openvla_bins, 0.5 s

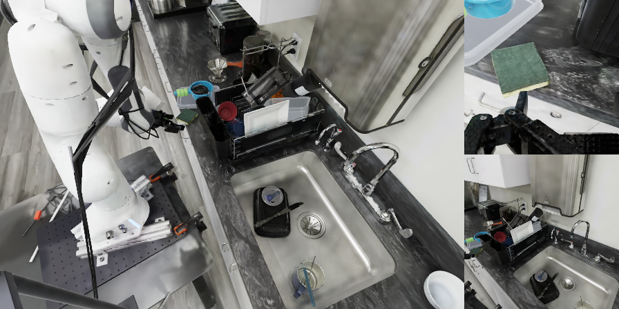R -235 -140 1075, 61 0 79, 65 57 -50, 88. Camera 841, 0 -60 -80

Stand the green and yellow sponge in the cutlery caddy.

121 121 145 132 110 105 254
